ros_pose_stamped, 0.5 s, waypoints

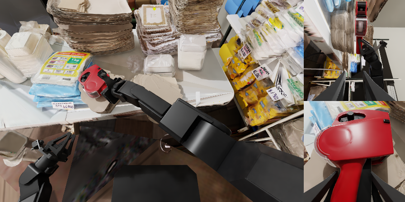R 579 232 122, 44 68 -58, 84 -54 0, 53. L 369 360 94, 87 -50 0, 0 1 100, 29. Base. Camera 219 26 648, 50 0 -87, -1 -100 0
right_pose: {position: {x: 0.5791, y: 0.2319, z: 0.1216}, orientation: {x: -0.779, y: -0.430, z: -0.400, w: 0.218}}
right_gripper: {position: 0.0531}
left_pose: {position: {x: 0.3692, y: 0.3598, z: 0.0942}, orientation: {x: 0.611, y: 0.356, z: 0.350, w: 0.615}}
left_gripper: {position: 0.0289}
base: {forward: 0.0000, left: 0.0000, turn_left: 0.000}

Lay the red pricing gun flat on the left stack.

right_pose: {position: {x: 0.5783, y: 0.2334, z: 0.1218}, orientation: {x: -0.779, y: -0.430, z: -0.401, w: 0.221}}
right_gripper: {position: 0.0863}
left_pose: {position: {x: 0.3692, y: 0.3592, z: 0.0940}, orientation: {x: 0.611, y: 0.355, z: 0.350, w: 0.615}}
left_gripper: {position: 0.0305}
base: {forward: -0.0002, left: 0.0001, turn_left: 0.000}
